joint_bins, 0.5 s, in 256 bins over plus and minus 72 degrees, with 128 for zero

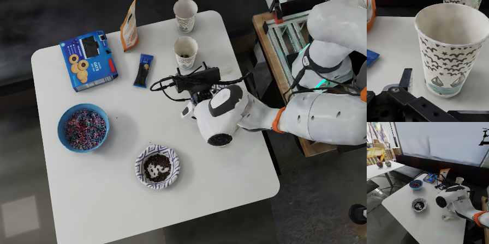R joints -97 -55 117 -140 -19 139 -52, 432 -103 92, 0 -91 -42, -100 1 0, 89. Camera 590 391 1126, -7 -28 -96, -97 26 0

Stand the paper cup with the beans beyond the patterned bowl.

120 124 129 127 125 137 129 255
